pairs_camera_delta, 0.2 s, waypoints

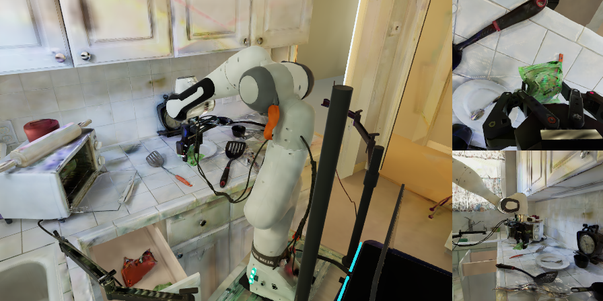R -151 28 1282, 1 88 47, -57 39 -72, 70. Camera 721, 0 -88 -47

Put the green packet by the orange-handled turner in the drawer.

position x=-10 y=+19 z=-35 rotation rx=+0.1 ry=-5.2 rz=-2.2 grip=-41
